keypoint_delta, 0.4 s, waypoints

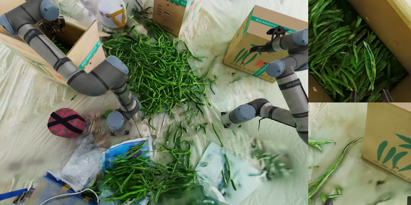R 716 795 682, -2 88 47, 100 -1 7, 87. L -555 726 732, -7 99 15, 89 0 46, 34. Camera 1196, 3 93 35, 100 -4 0

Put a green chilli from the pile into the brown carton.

L505480499504500501496500497
